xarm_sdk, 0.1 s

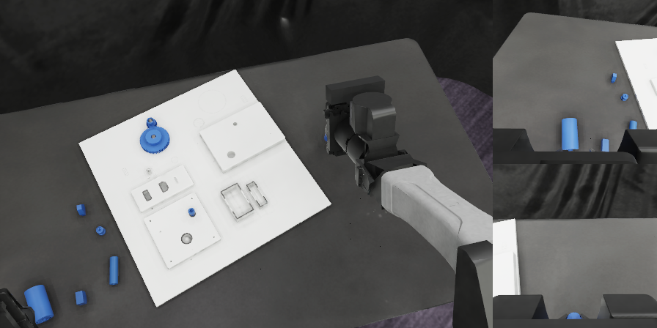R 497 -288 59, 83 -6 -56, -7 -100 0, 13. L 297 303 133, 76 11 -64, 14 -99 0, 32. Camera 159 -2 780, 40 -13 -91, -29 -96 1
right.set_servo_cartesian([496.6, -288.0, 58.8, 179.9, -55.8, -4.1])
right.set_gripper_position(151)
left.set_servo_cartesian([297.1, 302.6, 132.7, 179.7, -50.4, 8.4])
left.set_gripper_position(365)

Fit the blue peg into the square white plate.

right.set_servo_cartesian([477.2, -256.2, 99.9, 178.8, -54.5, 0.9])
right.set_gripper_position(0)
left.set_servo_cartesian([297.1, 302.5, 132.4, 179.6, -50.4, 8.4])
